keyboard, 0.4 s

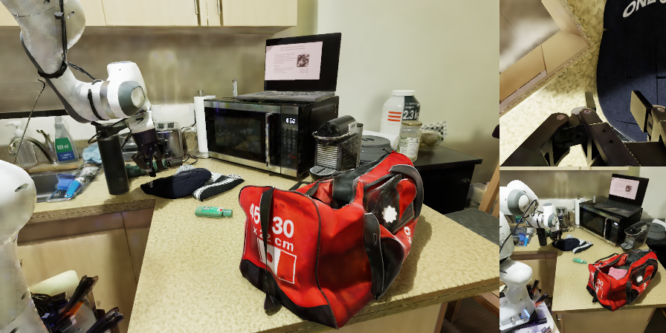R -323 313 865, 7 98 19, 35 -20 91, 40. Camera 427, -1 34 94, 100 3 0

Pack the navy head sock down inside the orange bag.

> f46 w14
